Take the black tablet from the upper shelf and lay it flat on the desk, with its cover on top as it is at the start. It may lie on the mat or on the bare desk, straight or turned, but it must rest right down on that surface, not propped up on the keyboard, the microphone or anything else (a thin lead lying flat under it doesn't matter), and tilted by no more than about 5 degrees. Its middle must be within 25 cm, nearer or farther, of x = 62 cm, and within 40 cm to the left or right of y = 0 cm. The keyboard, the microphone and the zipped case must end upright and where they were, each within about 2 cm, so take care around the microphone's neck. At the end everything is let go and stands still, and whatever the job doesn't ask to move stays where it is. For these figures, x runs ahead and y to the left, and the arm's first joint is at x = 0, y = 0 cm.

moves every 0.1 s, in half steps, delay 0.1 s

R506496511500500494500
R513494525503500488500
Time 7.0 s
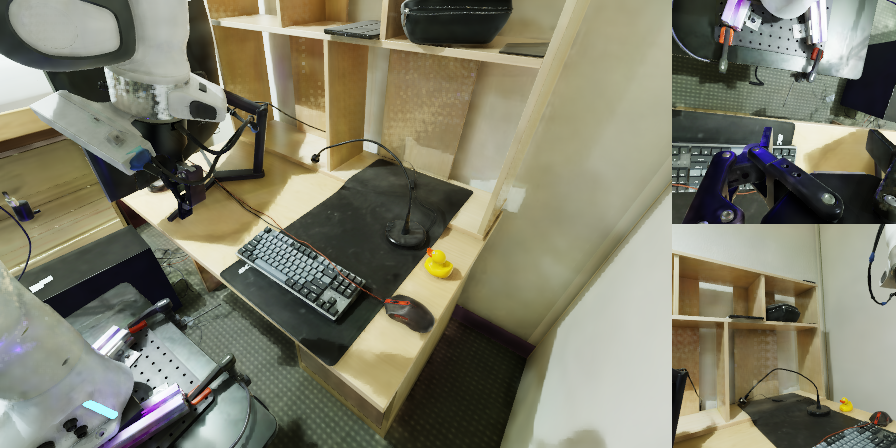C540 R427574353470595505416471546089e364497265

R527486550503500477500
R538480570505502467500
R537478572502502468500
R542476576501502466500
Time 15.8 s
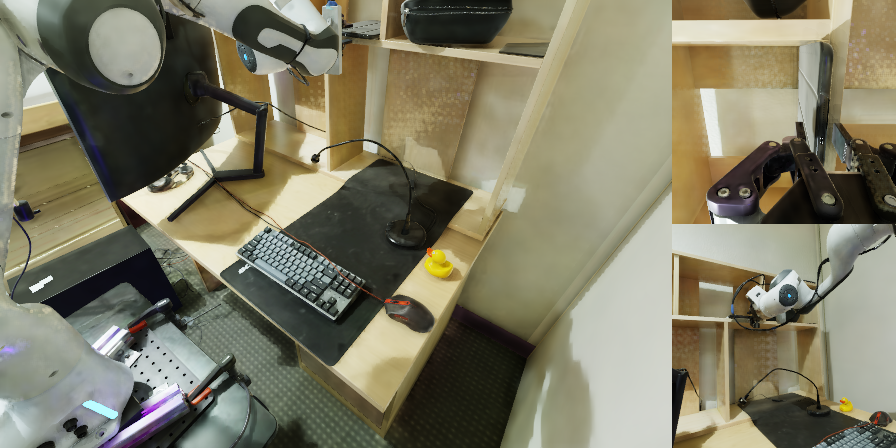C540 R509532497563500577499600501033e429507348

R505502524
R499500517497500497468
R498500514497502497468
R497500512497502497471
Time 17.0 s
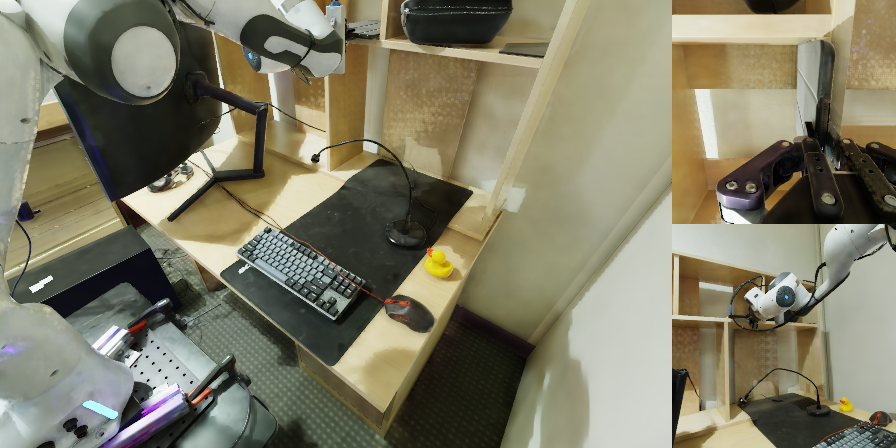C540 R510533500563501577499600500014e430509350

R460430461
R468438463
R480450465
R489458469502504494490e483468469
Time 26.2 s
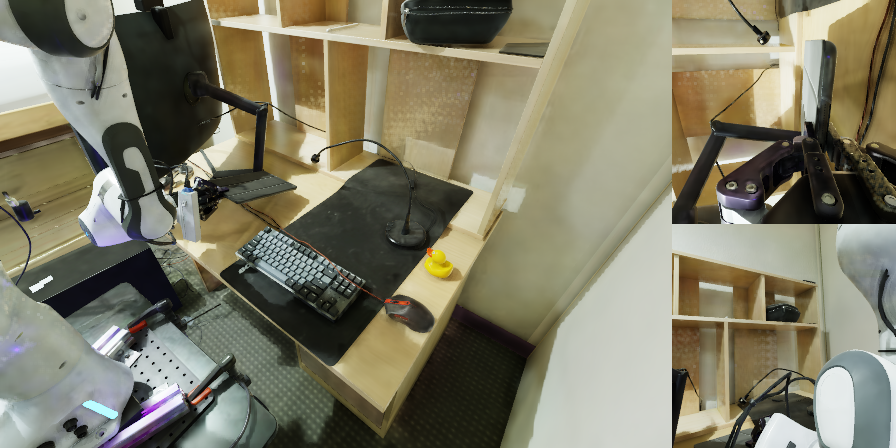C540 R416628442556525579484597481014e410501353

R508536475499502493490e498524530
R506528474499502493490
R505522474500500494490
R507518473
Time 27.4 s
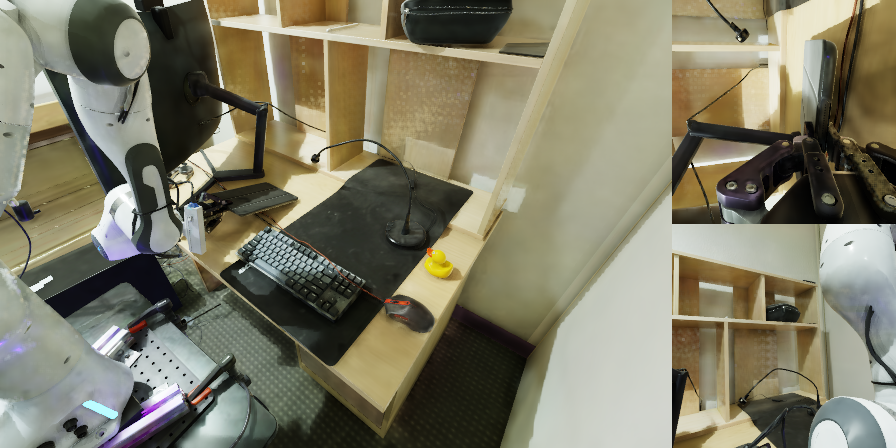C540 R416639444556525579486597480014e412510363

R509502463
R508502464
R507502468
R504500476
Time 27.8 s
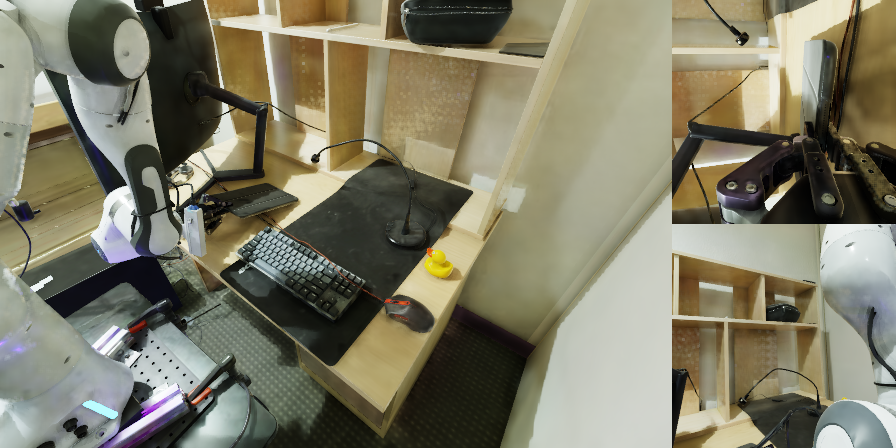C540 R416639442557524578486597480014e411510363

R503498484
R499496491
R499496497
hold
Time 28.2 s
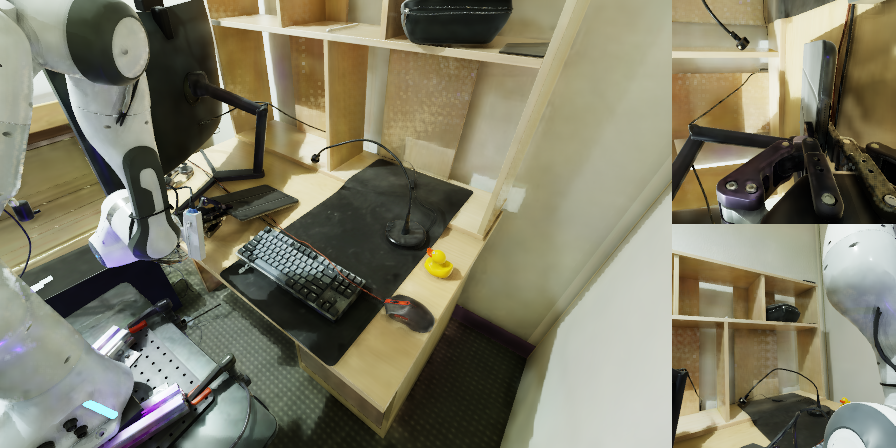C540 R417640439557524578486597480014e411510363

hold
hold
hold
hold
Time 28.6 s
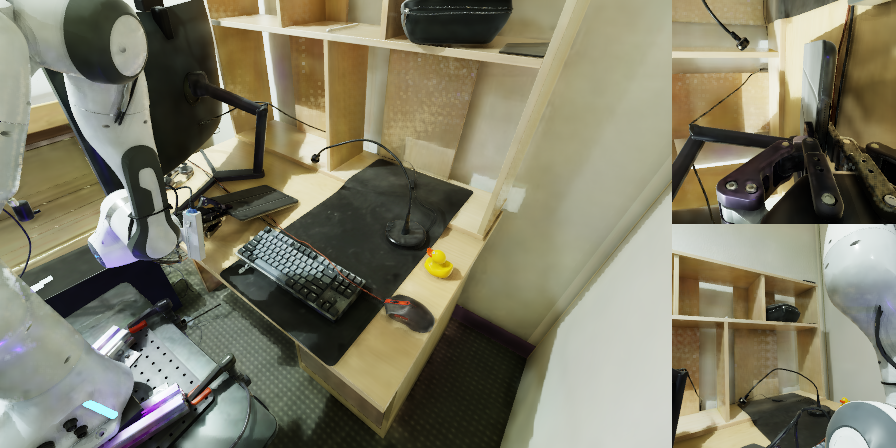C540 R417639439557524578486597480014e411509363

hold
hold
hold
hold
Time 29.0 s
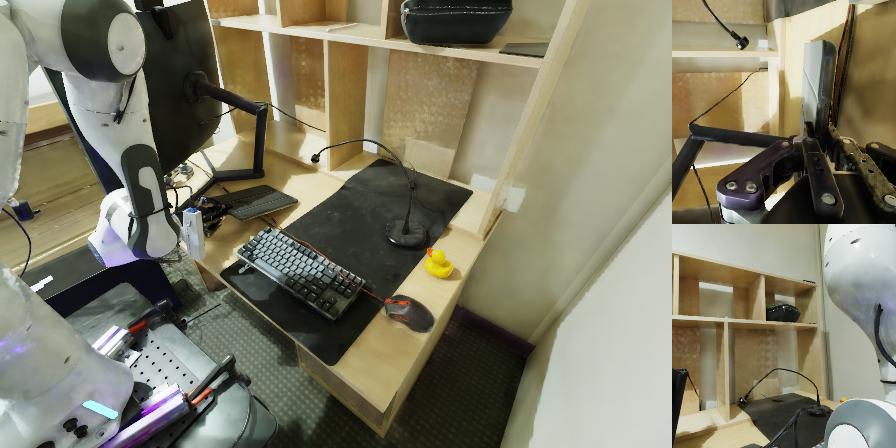C540 R417639439557525578486597480014e411509362

hold
R499504502497502501514
R499508502495502502506
R499518502488502508515
R499528502481500514507
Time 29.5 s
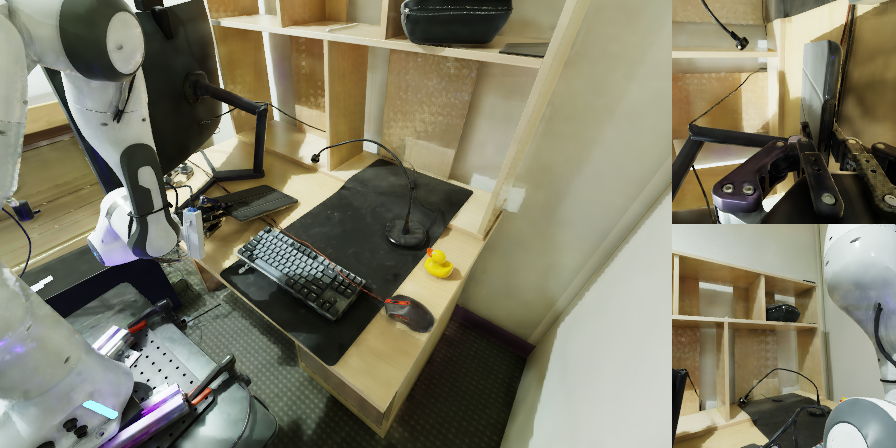C540 R417639439557526578485597479022e411508362

R501534503475500518511
R506536500471500518500e507482477
R508534501469500517506e509484478
R507534503469500517500
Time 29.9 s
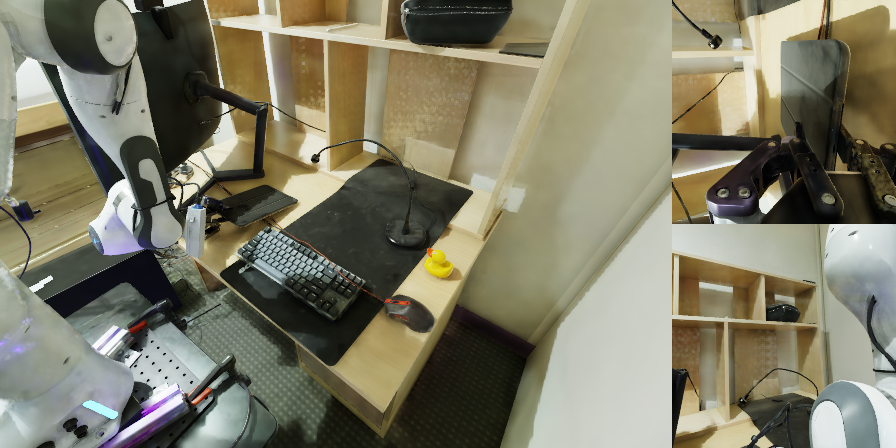C540 R416644439553540575475592469034e411506359

R506532500469500517506
R506532496469500517500
R501524487472500514505
R494518478475498513500
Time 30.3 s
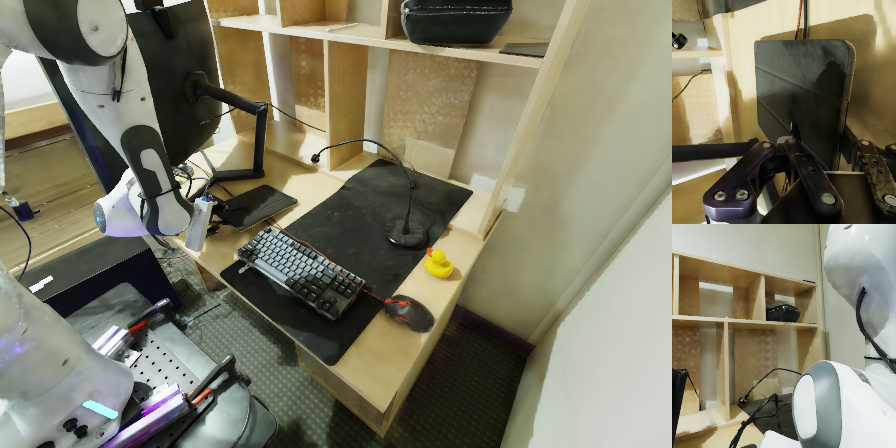C540 R415647439549555568466583456040e411503356

R487510469482498507500
R481504462485498505500
R477484458491498501516
R475464451492498499515
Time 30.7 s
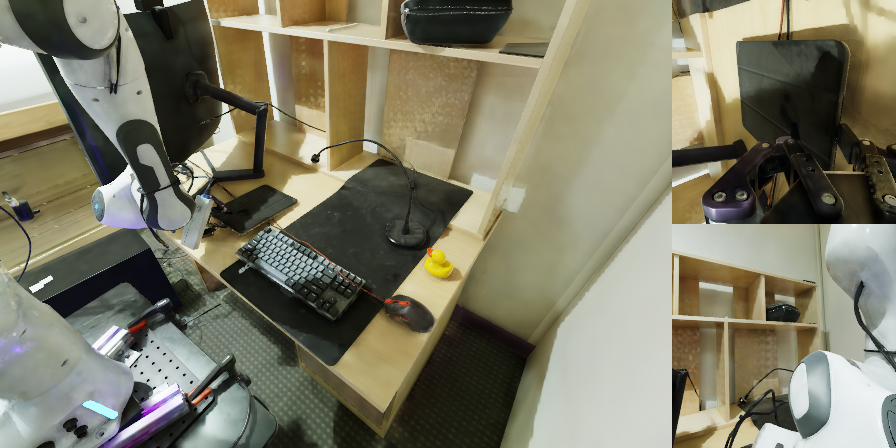C540 R413648436545563563461578450043e410500353

R476440449494498498528
R478426443494498498519
R486434446494498498523
R493448449495498496516
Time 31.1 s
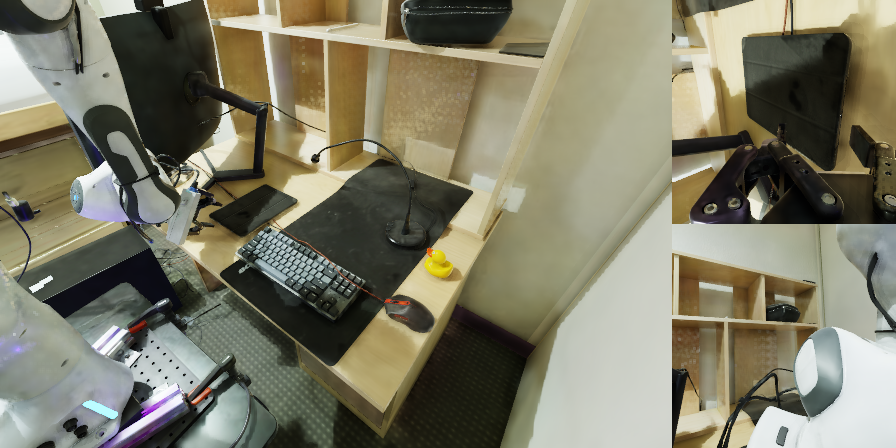C540 R408639432545563563461577450069e404494346

R502474460493498495507
R505496467493498497500
R506510474492500499500
R506518481491500501500
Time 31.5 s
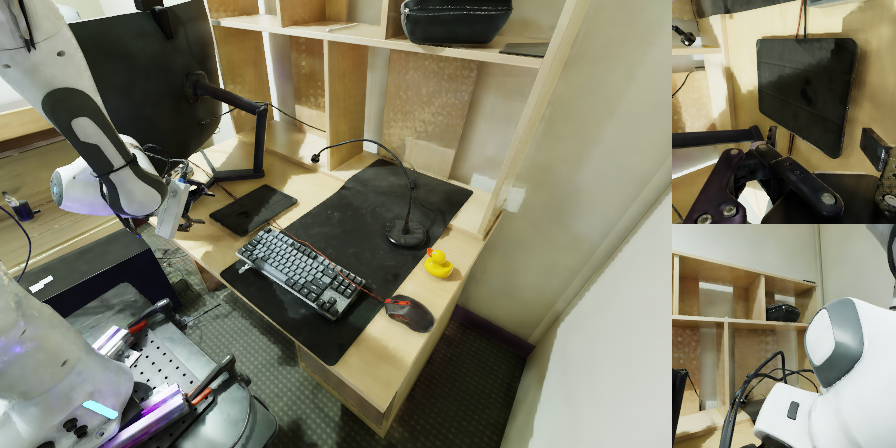C540 R407632429545562564462578451080e397489338

R505522483491500501500
R504522484491500501500
R504520486494500500500
R499516491
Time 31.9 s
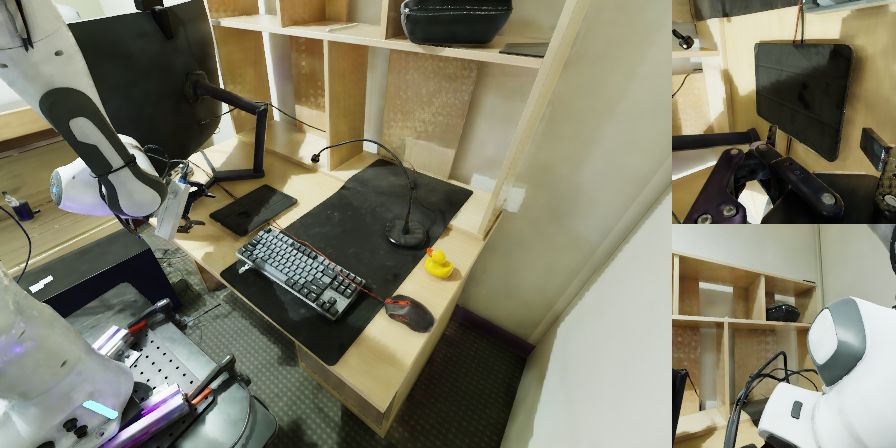C540 R408632427546563563462578449080e397488338

R497514497
R497510501
R498506504
R500502506
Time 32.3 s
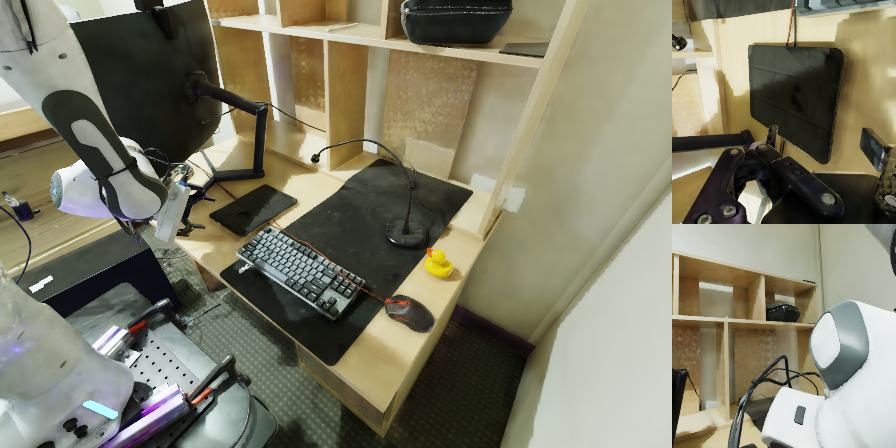C540 R407634426545565561462576448080e398489338

R501498507
R502496510
R501496507
R501498507
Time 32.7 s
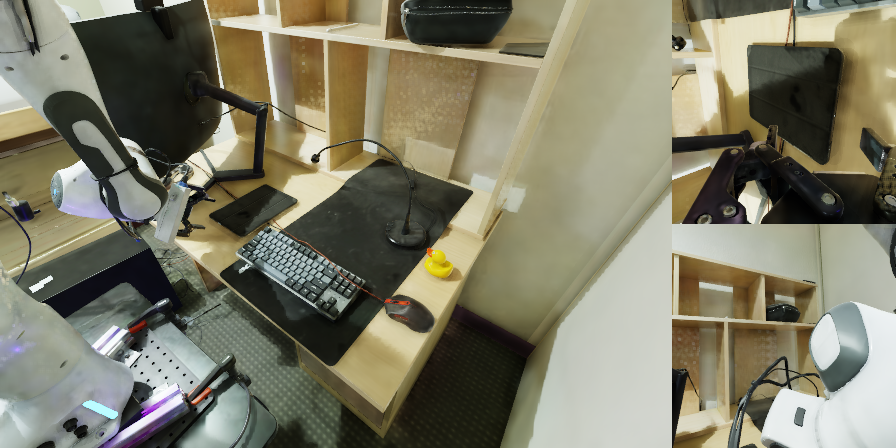C540 R407634426546564561462577448080e398489339

hold
hold
hold
hold
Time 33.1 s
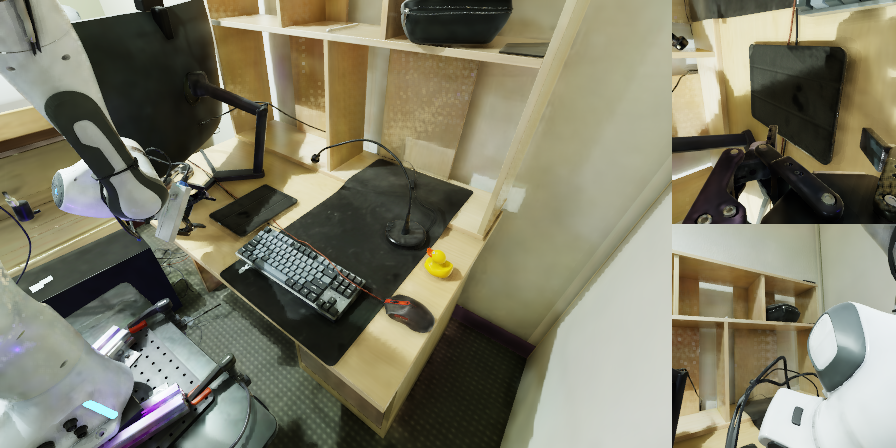C540 R407634427546564562462577448080e398489339

hold
hold
hold
hold
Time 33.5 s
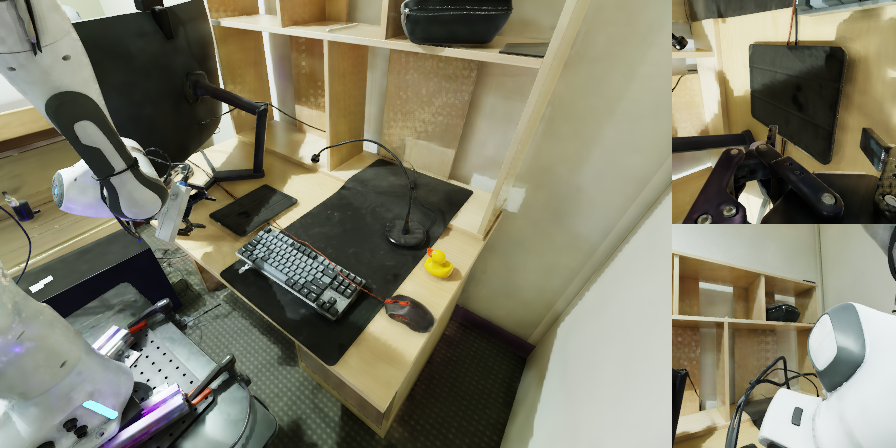C540 R407634427546564562462577448080e399489339

hold
hold
hold
hold
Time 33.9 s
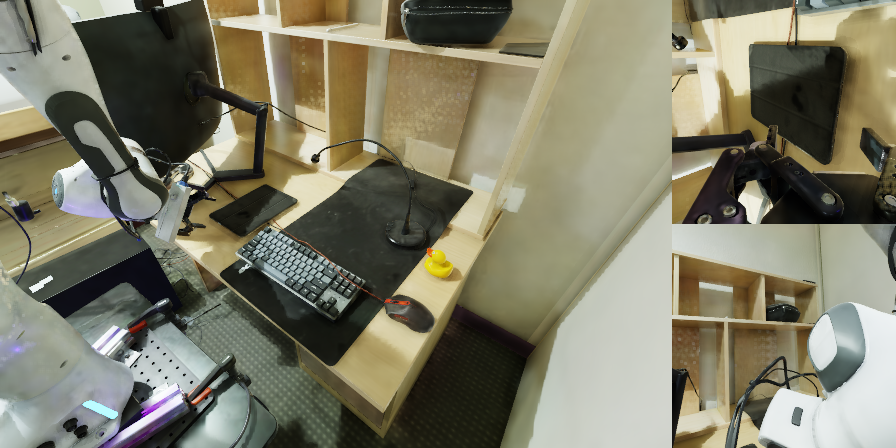C540 R407634427546564562462577448080e399489339

hold
hold
hold
hold
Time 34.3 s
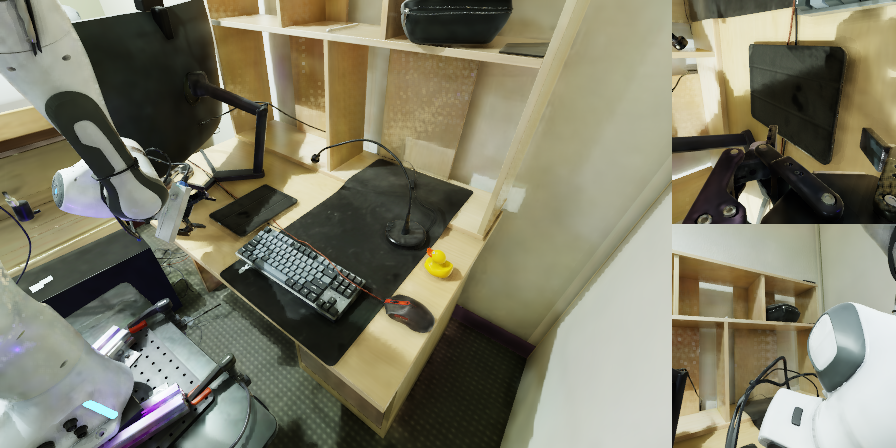C540 R407634427546564562462577448080e399489339

done
